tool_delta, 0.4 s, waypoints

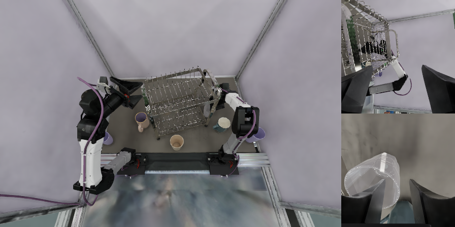R 304 895 533, -16 93 33, 98 10 19, 45. L -155 462 377, 55 11 83, 23 -97 -2, 92. Camera 965, -3 87 49, 100 3 0

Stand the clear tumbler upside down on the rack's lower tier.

R497500502500499500455 L473559534480485489500
